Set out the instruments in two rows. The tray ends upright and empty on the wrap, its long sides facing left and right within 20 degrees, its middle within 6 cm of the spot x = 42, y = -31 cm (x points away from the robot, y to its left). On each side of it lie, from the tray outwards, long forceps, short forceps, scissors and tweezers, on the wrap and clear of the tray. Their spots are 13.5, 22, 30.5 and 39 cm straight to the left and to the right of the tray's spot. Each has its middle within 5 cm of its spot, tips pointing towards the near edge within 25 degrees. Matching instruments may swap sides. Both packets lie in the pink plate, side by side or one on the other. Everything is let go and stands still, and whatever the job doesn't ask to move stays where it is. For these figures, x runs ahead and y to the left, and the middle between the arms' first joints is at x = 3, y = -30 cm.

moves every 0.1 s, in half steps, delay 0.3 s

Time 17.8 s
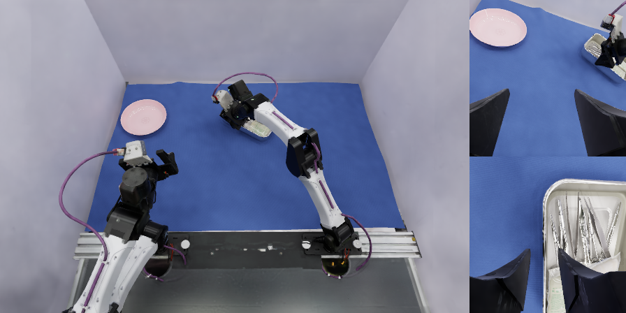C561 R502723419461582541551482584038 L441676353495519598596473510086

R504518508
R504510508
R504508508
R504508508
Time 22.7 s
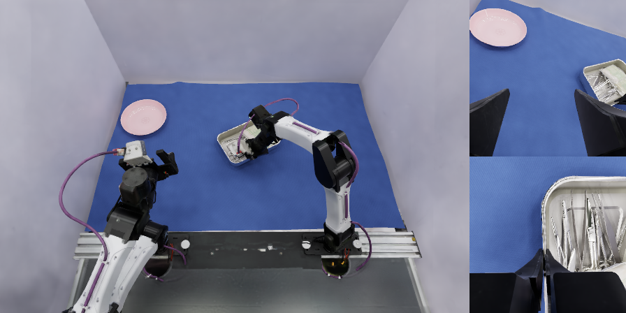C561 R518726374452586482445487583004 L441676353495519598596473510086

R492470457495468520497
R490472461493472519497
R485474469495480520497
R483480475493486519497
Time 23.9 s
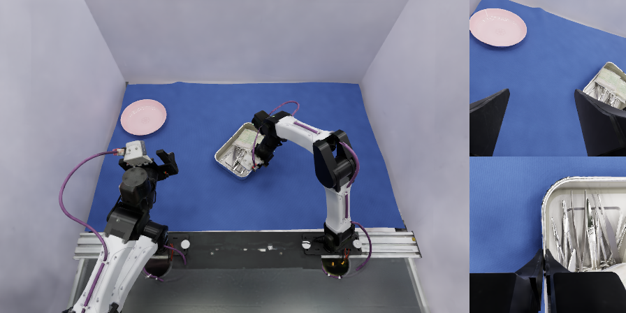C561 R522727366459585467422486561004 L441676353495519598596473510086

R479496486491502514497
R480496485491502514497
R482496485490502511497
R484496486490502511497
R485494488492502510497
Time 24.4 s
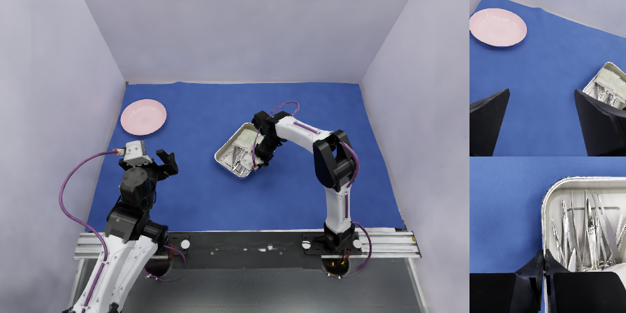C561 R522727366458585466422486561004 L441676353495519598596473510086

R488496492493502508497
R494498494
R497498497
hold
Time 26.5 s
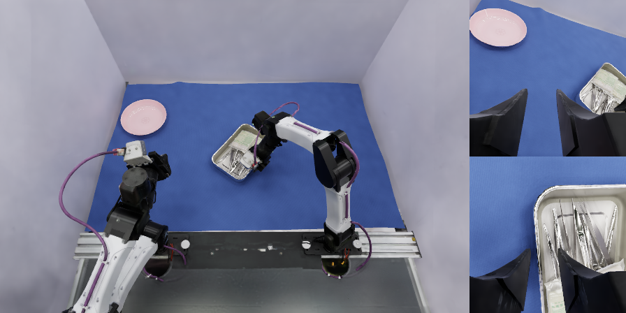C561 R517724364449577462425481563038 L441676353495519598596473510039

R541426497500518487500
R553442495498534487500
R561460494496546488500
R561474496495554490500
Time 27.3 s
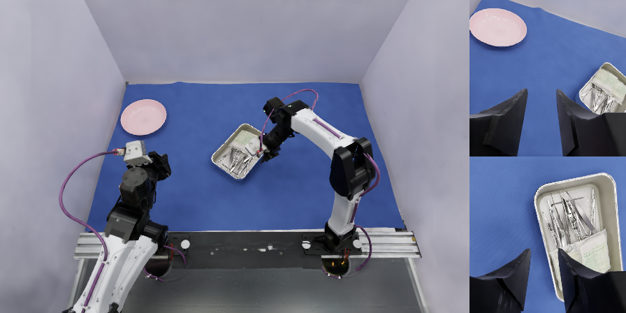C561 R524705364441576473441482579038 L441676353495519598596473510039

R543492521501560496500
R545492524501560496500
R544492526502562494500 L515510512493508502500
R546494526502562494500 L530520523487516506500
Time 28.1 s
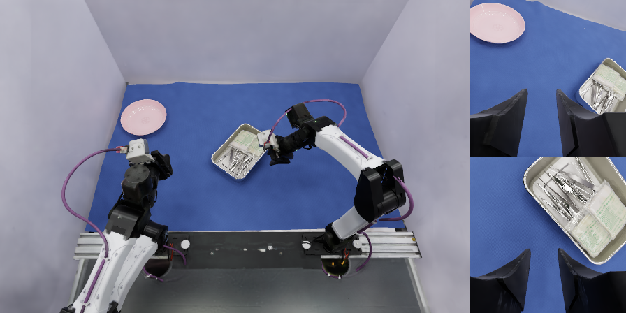C561 R534703363430572500488488599038 L444681355499527596597475508039

R546500531504554489500 L559484544494534504500
R543504528505546487500 L551470541501528503500
R547500529506550489500 L558488546494532504500
R550498534506554489500 L563492545492534506500
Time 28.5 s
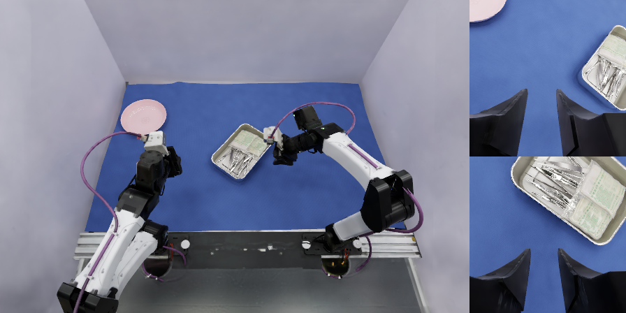C561 R537702364431571512508491599038 L452690360510543590598481499039

R547504529506548489500 L550478540499528504500
R551500530506552489500 L558480547497532503500
R550496532506556489500 L562494547492534506500
R546500531506548489500 L554480540497530503500
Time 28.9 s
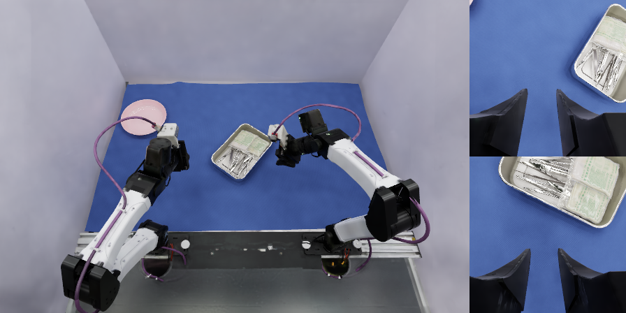C561 R541702364434572522526494596038 L459695366519554582598483488039

R550498532506552489500 L561486544494532504500
R554498533506556489500 L563496543492536506500
R549500530506550489500 L554486540495530502500
R553498531506554489500 L556500539490532505500
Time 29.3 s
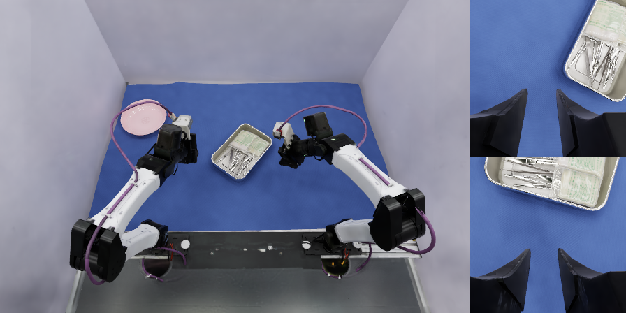C561 R544701364438572531541496591038 L465701371527564572596485478039

R555496532506558489500 L560508535485536507500
R550498532506552489500 L551498530487530506500
R555496532506556489500 L557508532483534507500
R558494533508558490500 L556516528478536507500
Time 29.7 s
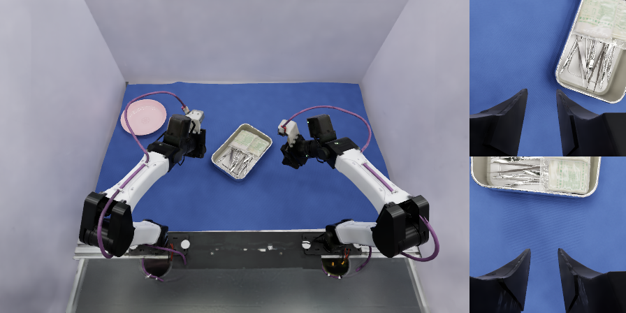C561 R548701365444573540556498583038 L473703378534570563593485467039

R553496529508552490500 L547504523485530506500
R557494530508556490500 L553514525481534506500
R559492531507558492500 L554518516476536509500
R553494531508552490500 L548506521481530506500
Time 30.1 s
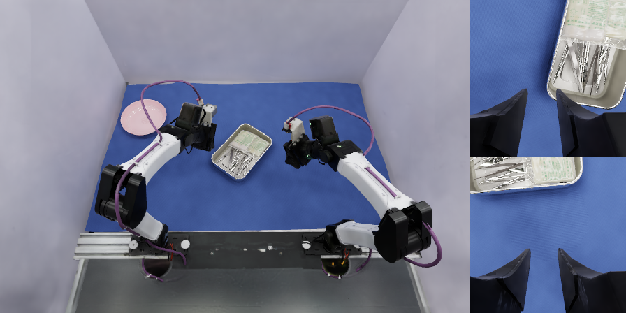C561 R552701365452574548570500571038 L481708386539577551588484456039

R558494528508556490500 L547514516481530506500
R558494528508556490500 L537514502478528507500
R555494525508552490500 L534502505484526505500
R559492525506556489500 L523496500489520502500
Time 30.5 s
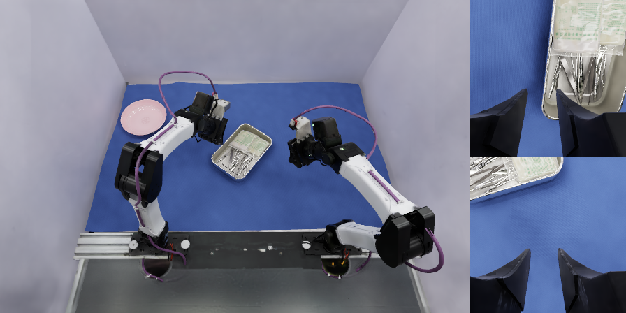C561 R556700366460574554581502558038 L488712390541583538583483447039

R564492524505560491500 L510494484491514501500
R560492523506554489500 L506486483496510499500
R560492521506554489500 L508482490499508497500
R559490518504550489500 L509480493499508497500
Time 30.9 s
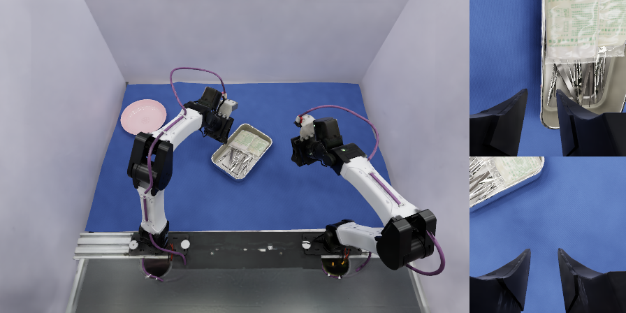C561 R559700367469575559590504543038 L491715392541586529580482442039

R560490516504550489500 L509480493499506497500
R555488517505546487500 L508482494501506498500
R553484518506544487500 L506488496
R553482518508544488500 L501494496
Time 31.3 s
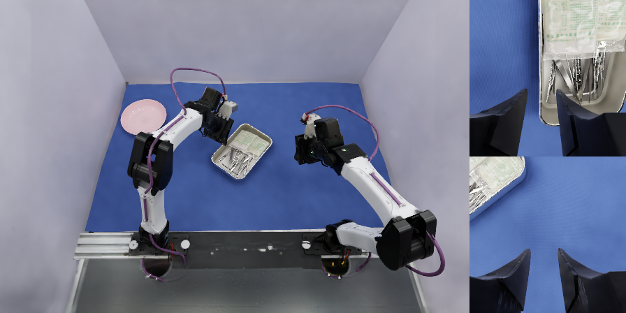C561 R563700367478576561596506528038 L491714391542587528578481441039

R554478521508546488500 L500494500
R550478521509538486500 L499492502
R545476522511532487500 L499492504
R539478522512524485500 L499494504
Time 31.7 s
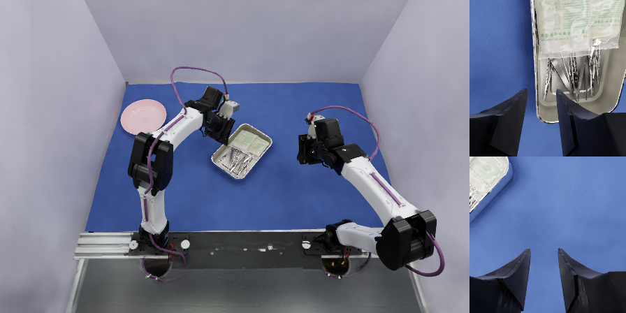C561 R565701367485577561599507516038 L492714390543587526577480439039

R537478521512522485500 L499494504
R537478521512520485500 L499494502
R535478521512520485500 L499494502
R533480520512518485500 L499496502
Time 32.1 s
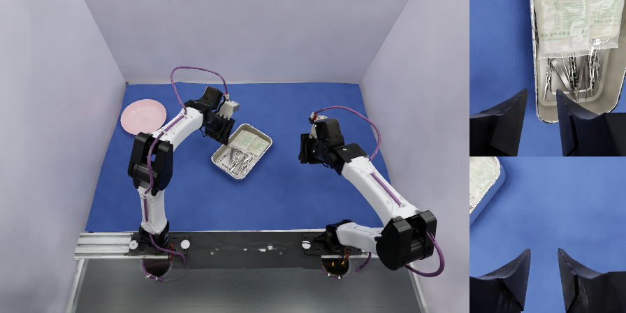C561 R566701367488578562599507511038 L492714391543587526577480439039

R528484516509516486500 L499496502
R524492510506512489500 L499496502
R519496507503508491500 L499496502
R511500504502504494500 L499496502
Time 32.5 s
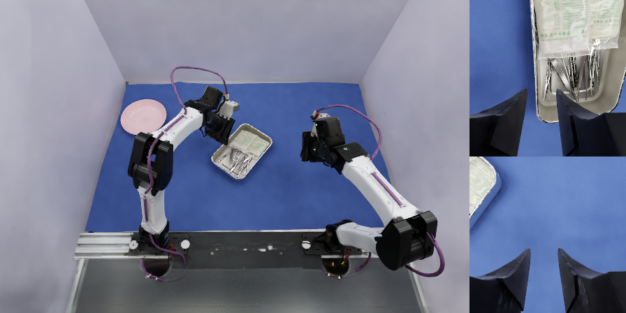C561 R569699369493576565600504506038 L492714391543587526577480439039

R506500502 L499496502
hold
hold
hold
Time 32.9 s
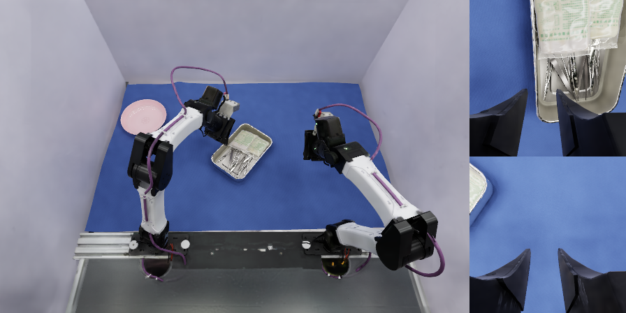C561 R571698370499575566600500502038 L492713391543586527577481439039

L501520503
L503538503501498498500
L503540503
L499554497
L499554496
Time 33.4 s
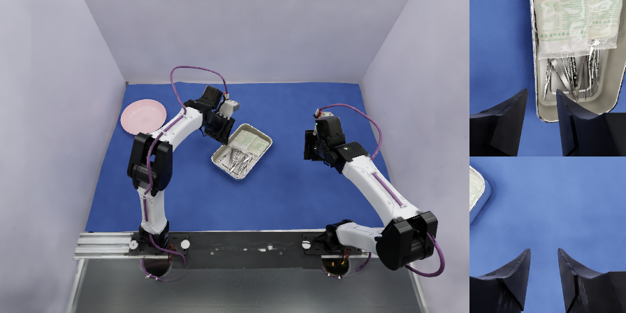C561 R571698370499575566600500502038 L493713391543586528577481439039

L499556496
L500550494493498502500
L498552493493498502500
L498554493493498502500
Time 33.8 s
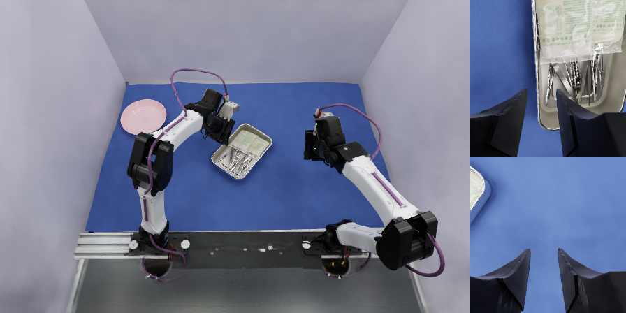C561 R571698370499575566600500502038 L493716392544585529577481439039

L497560490490498503500
L496564488490498503500
L495564490490498503500
L496566488488498504500
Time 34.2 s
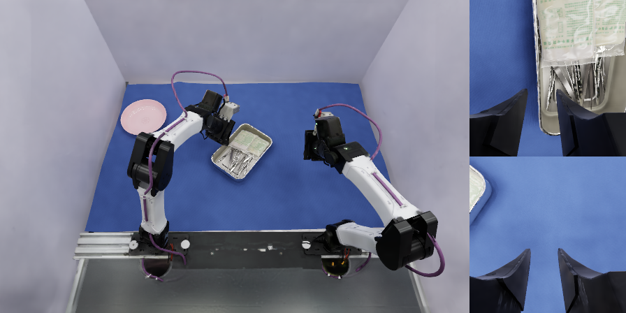C561 R571698370498575566600500502038 L493718392545584531577482438039

L496560488488498504500
L496556488488498504500
L496552488488498504500
L494550487488498504500
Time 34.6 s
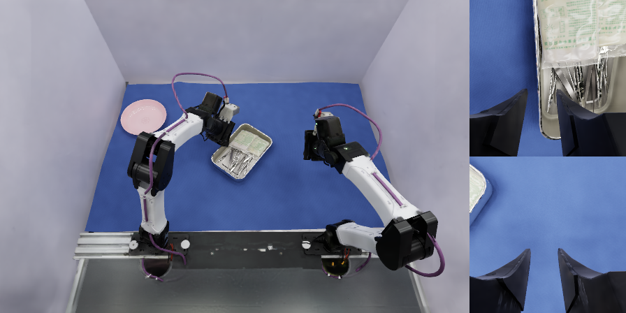C561 R571698370498575566600501502038 L493719393545584531577482438039

L494550485488498504500
L494546485490498503500
L496530488493498502500
L499510497
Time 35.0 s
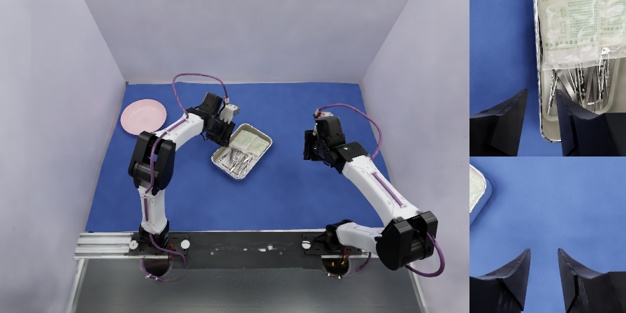C561 R571698370498575566600501502038 L493722392544585530577481439039

L502496505
L502494505
L501494503
L499496502
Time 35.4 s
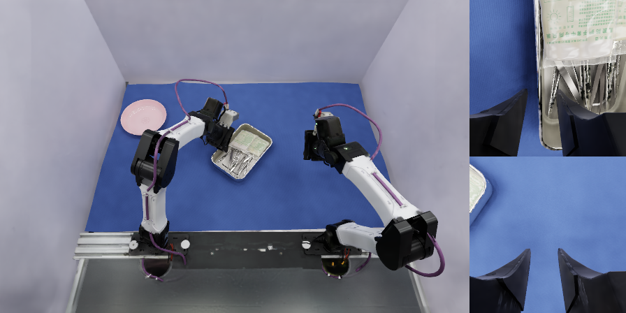C561 R571698370498575566600501502038 L492726391543586527577480440039

L500496500
L502496501
L502496501
L500496500
L499496502
L499496502
hold
L502496501
L502496501500500500462
L500496500500500500462
L499496502500500500477
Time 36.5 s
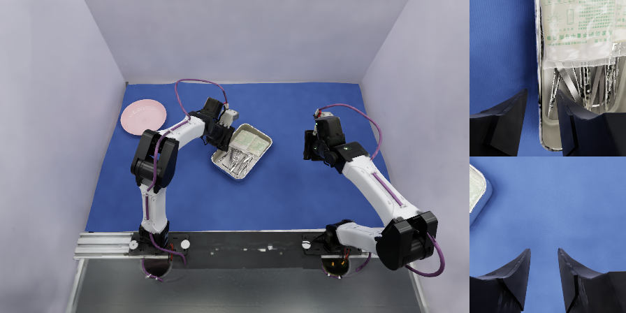C561 R571698370498575566600501502038 L492726391543586527577480440039

L502496501
L504496499
L504496499
L503496499
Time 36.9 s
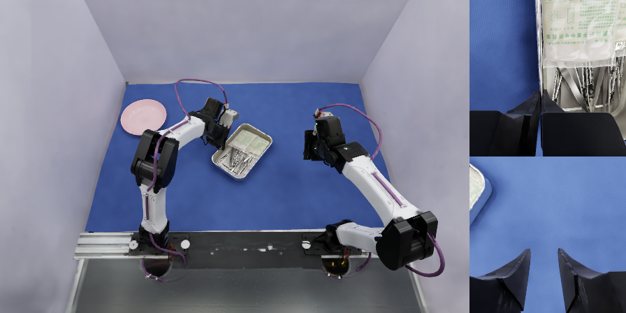C561 R571698370498575566600501502038 L492727391543586527578481440004

L502496501
L502496501
L502496501
L502496501
L504496501
L504496501
L504496501
L503498503
L504498501
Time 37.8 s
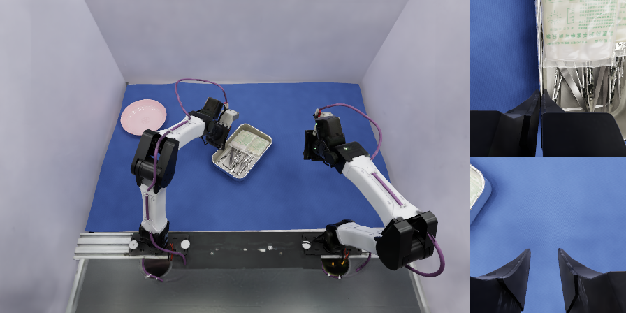C561 R571698370498575566600501502038 L492726391542587527578481440004

L503498503
L503498503
L503498503
L503482499501492498498
L500466494501486498498
L498464487501470498498
L493460478501458498498
L491462471503448499498
L490466469505444498498
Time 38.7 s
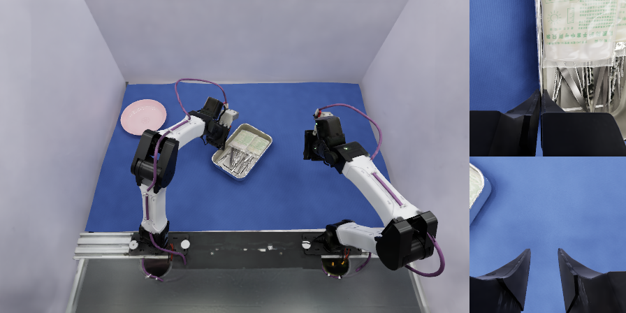C561 R571698370498575566600501502038 L492726390542587527580479443004

L492468474510442497498
L497472484513440498498
L499476491515440499498
L500478494517438500498
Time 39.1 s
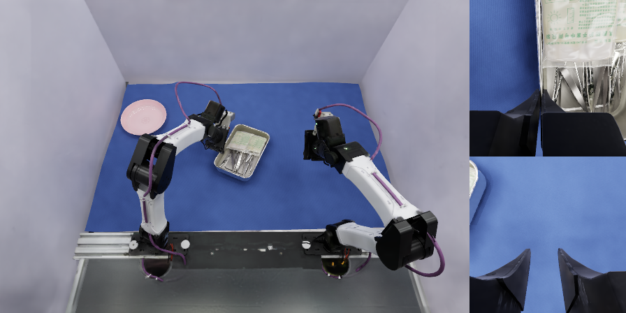C561 R571698370498575566600501502038 L491724384533589531591479463004

L499484497517442500498
L495490502517448500498
L493492508516458501498
L487496513516468501498
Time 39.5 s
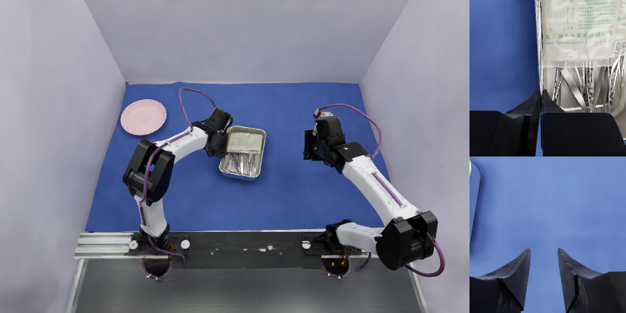C561 R571698370498575566600501502038 L493724379523590538597482486004

L485500512516478503498
L485506512516484503498
L485510512514488503498
L486508510511488504498
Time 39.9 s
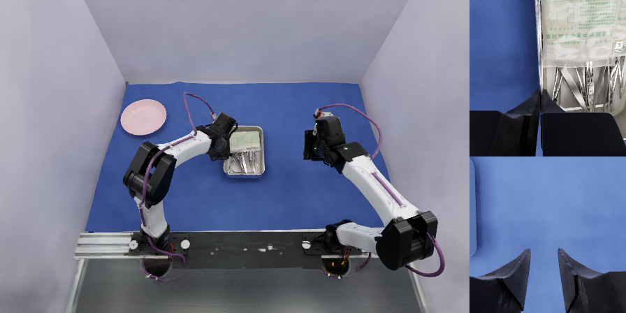C561 R571698370498575566600501502038 L493725378517589542598482499004

L487506508511490504498
L485504507509492503498
L487504506509492503498
L487504506509492503498
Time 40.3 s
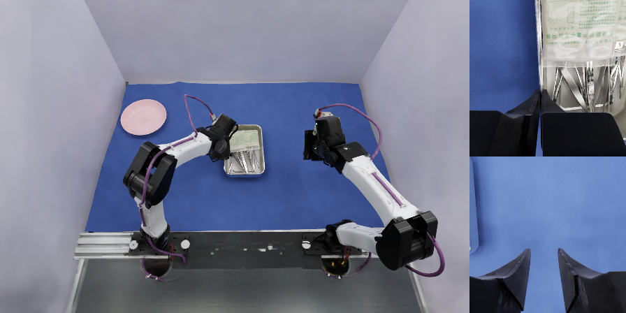C561 R571698370498575566600501502038 L493726379516588544598482501004

L487504506509492503498
L487502506509494503498
L489498502505496504498
L490498503505498504498
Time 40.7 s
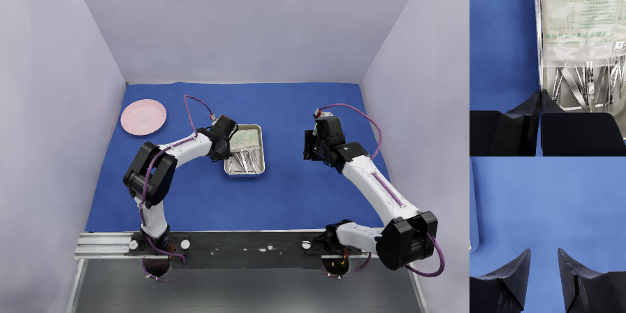C561 R571698370498575566600501502038 L493727379515588546598483502004

L492498504
L492498504
L494498504
L496498505
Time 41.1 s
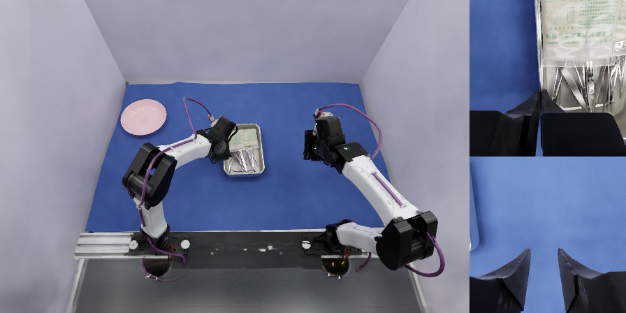C561 R571698370498575566600501502038 L493727379514587547598482503004

L499498504
L499498504
L499498504
L499498504
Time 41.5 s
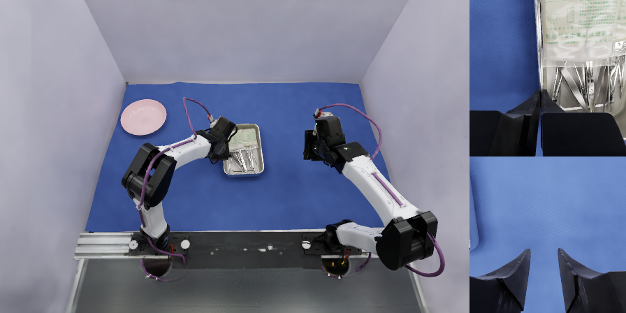C561 R571698370498575566600501502038 L492727379513587548598483504004

L499498504
L499498504
hold
hold
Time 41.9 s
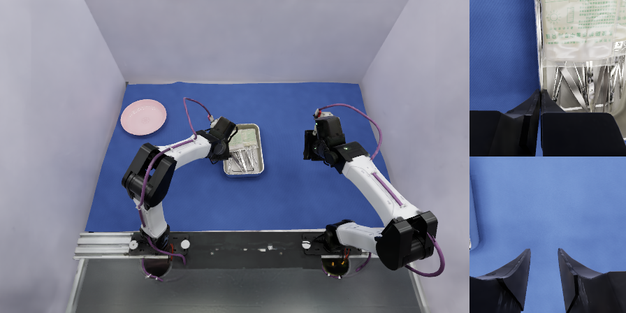C561 R571698370498575566600501502038 L492726379513587548599484503004

L500500500500500500540
L500502500500500500540
L499504497498500499540
L494510487493500502540
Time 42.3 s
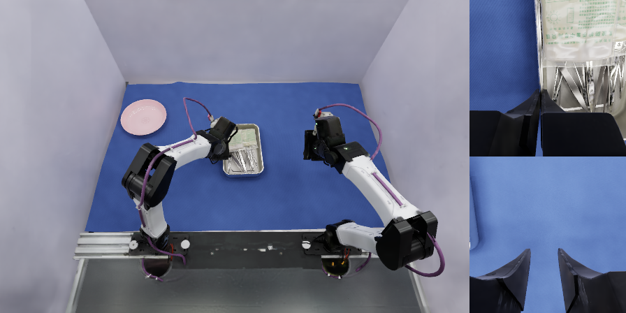C561 R571698370498575566600501502038 L492726380512586549599484503010

L493488483490500503540
L494462481488500504527
L494428481488502504506
L494402485489502502500
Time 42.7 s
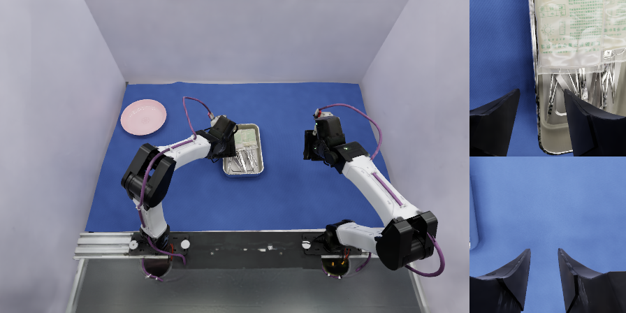C561 R571698370498575566600501502038 L493724382514584553598482503081

L511428493485494507500
L523468493480488514500
L530510493475482517500
L518548479470484519500
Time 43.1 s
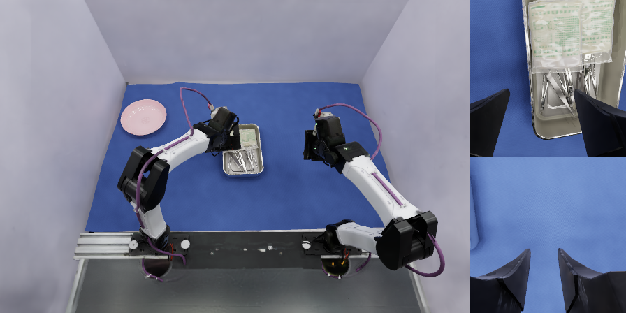C561 R571698370498575566600501502038 L495709386516581557598479502085

L505566474468482519500
L499556478473482518500
L506544487478484514500
L509542486481486512500
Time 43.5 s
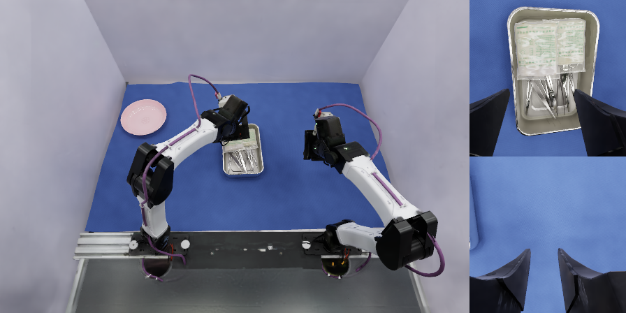C561 R571698370498575566600501502038 L501706389510582556598483507085

L507546481479488512500
L502546482479488512500
L501544484479488512500
L502544482481488512500
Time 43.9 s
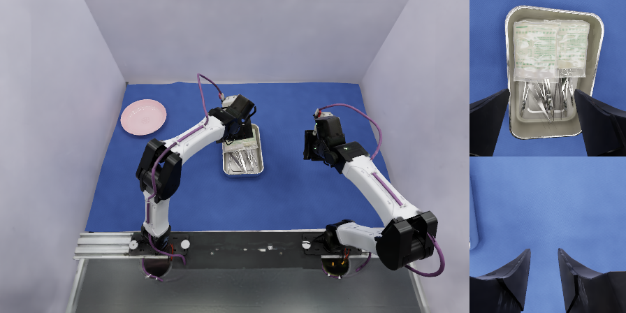C561 R571698370498575566600501502038 L504707391505583556598485512085

L501542479481490512500
L496540475481492512500
L492538474480494510500
L488538475480494510500
